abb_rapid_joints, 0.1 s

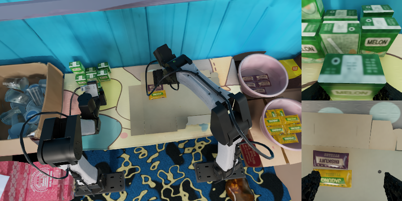R joints 26 116 95 -52 5 23, 418 -76 92, 30 4 -95, 3 -100 -3, 82. L joints 2 109 31 52 0 0, 432 266 33, 90 1 -45, 1 -100 1, 49. Camera 33 24 872, 35 -2 -94, -10 -99 -2
T_ROB_R: MoveAbsJ [26.0,115.9,94.9,-51.7,5.4,23.1], vmax, fine, tool0;
T_ROB_R: g_MoveTo 81.9;
T_ROB_L: MoveAbsJ [1.6,108.7,30.6,52.1,0.0,0.2], vmax, fine, tool0;
T_ROB_L: g_MoveTo 49.1;

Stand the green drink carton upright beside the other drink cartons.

T_ROB_R: MoveAbsJ [29.9,125.4,106.8,-59.6,7.4,30.4], vmax, fine, tool0;
T_ROB_R: g_MoveTo 91.3;
T_ROB_L: MoveAbsJ [1.7,114.4,31.6,61.7,0.8,1.1], vmax, fine, tool0;
T_ROB_L: g_MoveTo 44.0;
